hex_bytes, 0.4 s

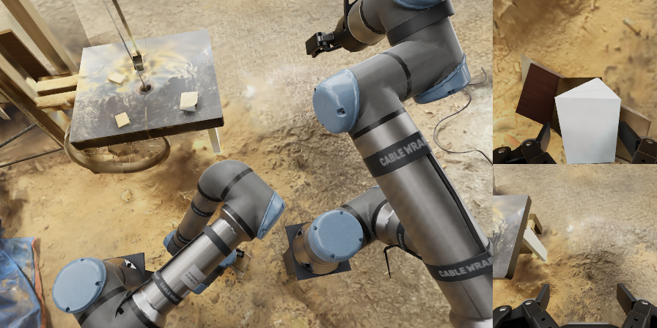R 192 530 510, -10 88 46, 98 1 18, 87. L -90 1334 171, -5 98 17, 99 8 -15, 87. Camera 1455, 0 92 40, 100 0 0

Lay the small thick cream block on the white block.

80080080080080080000C8077F866580080080000A
